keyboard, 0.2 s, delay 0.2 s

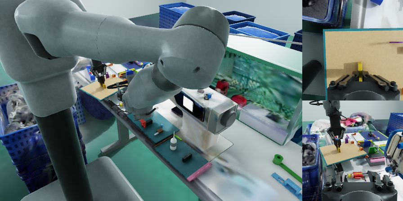R -101 540 827, -23 48 85, 95 -8 31, 58. L -266 649 1070, 10 99 -4, 70 -4 71, 9. Camera 711, 0 58 82, 100 0 0

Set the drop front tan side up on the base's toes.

R> f4 s1 e2 x1 L> a1 f2 w3 e3 j2 x9
